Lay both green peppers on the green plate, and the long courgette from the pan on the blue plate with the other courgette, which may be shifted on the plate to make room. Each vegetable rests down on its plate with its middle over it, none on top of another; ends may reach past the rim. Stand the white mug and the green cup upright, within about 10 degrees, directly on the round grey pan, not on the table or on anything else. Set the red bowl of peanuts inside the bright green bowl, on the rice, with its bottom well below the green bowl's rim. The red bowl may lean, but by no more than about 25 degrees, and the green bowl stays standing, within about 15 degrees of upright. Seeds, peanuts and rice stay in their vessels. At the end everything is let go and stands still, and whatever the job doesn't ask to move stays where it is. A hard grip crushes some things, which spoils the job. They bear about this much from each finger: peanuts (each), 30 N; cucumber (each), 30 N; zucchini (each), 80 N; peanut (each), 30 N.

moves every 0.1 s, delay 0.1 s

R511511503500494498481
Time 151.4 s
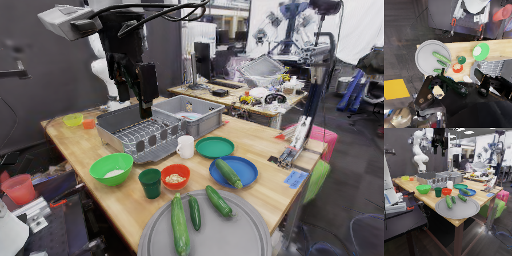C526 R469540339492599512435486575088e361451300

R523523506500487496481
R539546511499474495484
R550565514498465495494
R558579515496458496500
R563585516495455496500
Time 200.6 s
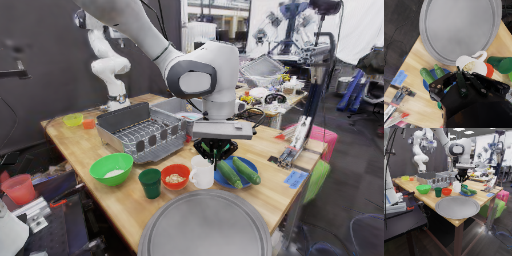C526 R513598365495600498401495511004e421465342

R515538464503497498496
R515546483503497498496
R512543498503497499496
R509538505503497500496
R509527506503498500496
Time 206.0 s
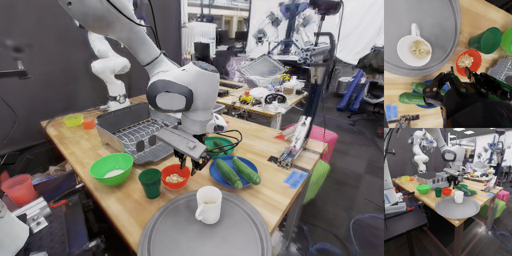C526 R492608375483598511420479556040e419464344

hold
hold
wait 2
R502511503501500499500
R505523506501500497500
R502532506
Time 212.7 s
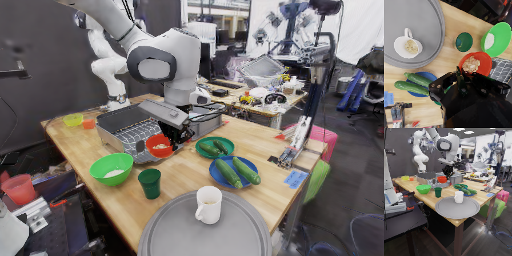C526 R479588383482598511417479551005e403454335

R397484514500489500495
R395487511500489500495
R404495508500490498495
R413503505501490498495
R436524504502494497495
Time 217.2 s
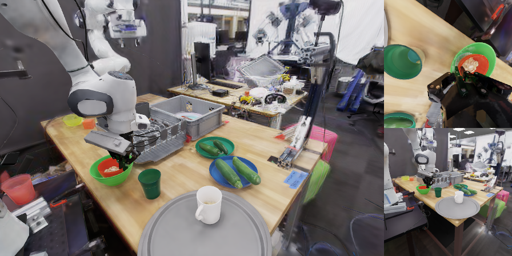C526 R431612391480598506407479532012e395454342

R542443471499515498529
R554467457498522497526
R562487447496526497516
R565503442495528498507
R568510442494529498500
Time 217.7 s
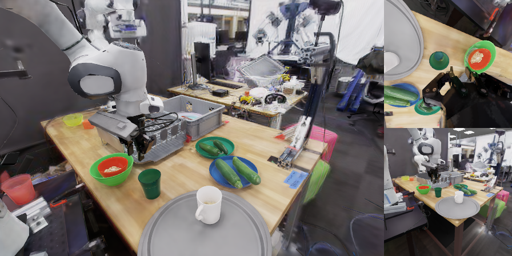C526 R451595379487598511415483550042e389449326

R556518459494522498500
R542526475495515499500
R525525490495508500500
R515521499496504500500
R511514502497503500500
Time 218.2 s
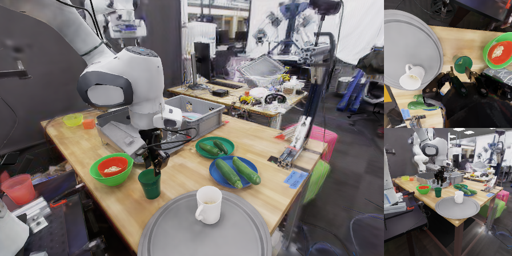C526 R465598365491599511428486568042e395450327

R509509504498502500500
R508506504
R508505505
R506505504
R504505503
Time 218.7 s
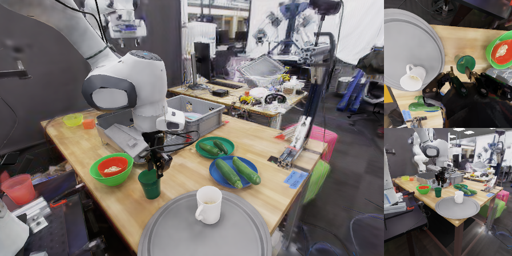C526 R467600365491599510428487569042e398451330

R502504502
R501502500
hold
R500498498
R500498498
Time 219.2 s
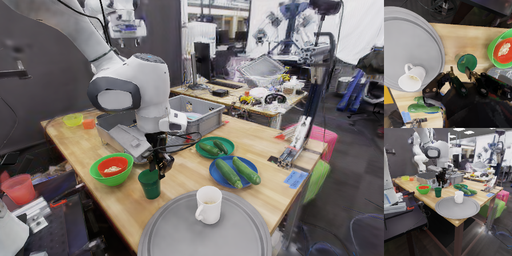C526 R468602366491599508429488569042e400452332

R499498499
R499498500
R498498500
R499498500
R499498500
R499498500
R499498500
R499498500
R498498500
R498499499
R498500499
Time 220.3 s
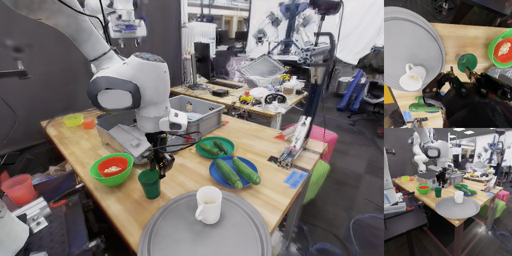C526 R468602366491599509429488570042e399452331

R497500499
R498500499
R498500499
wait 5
R500509501500500499500
R499518502
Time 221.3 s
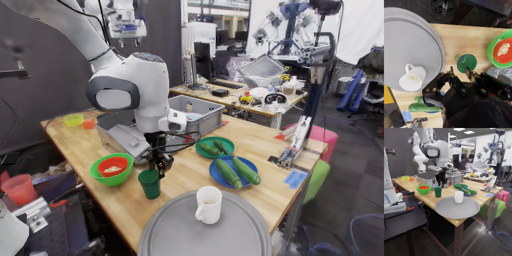C526 R468601366491599509429487569042e399452331

R499529503
R499538504
R500538504
R502534503
R504527503
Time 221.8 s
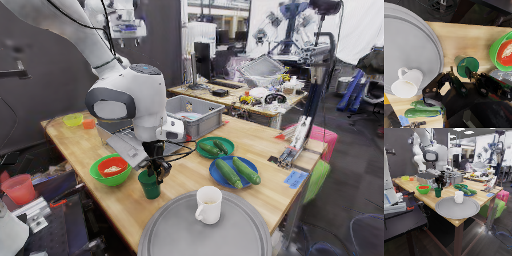C526 R465609366492599510429487569042e402454335

R506520503
R505514502
R502510500499500501500
R503508500
R503507500
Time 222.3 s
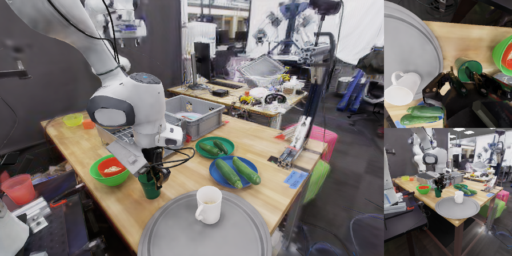C526 R464613366491599509429488569042e405455338

R503507500499501500460
R503507500499501500460
R503507500499501500461
R503507500499501500472
R503507500499501500482
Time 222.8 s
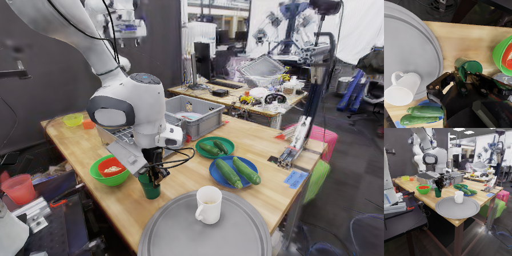C526 R464613366491599509429487569013e405456339

R504506501500501500492
R501492500499501501495
R498480498499501502495
R501464491499500502495
R504449484
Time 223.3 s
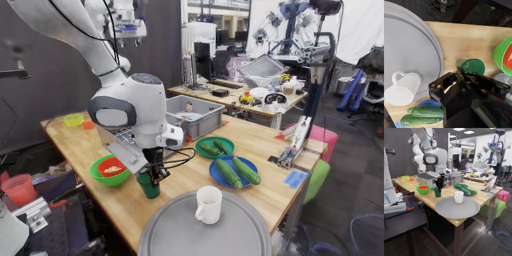C526 R465613366491599508429488569005e406456339

R509452480501501501495
R512461478502502500495
R506475484
R499486489
R494491495
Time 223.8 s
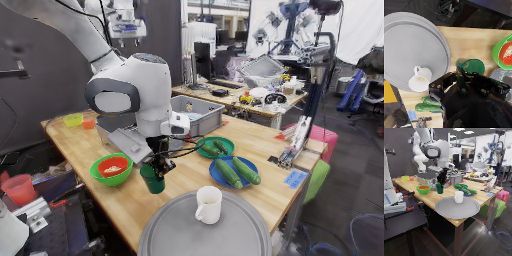C526 R471601360493599508430489570005e400452330

R492493498
R493493498
R493493498
R494493498
R496493499
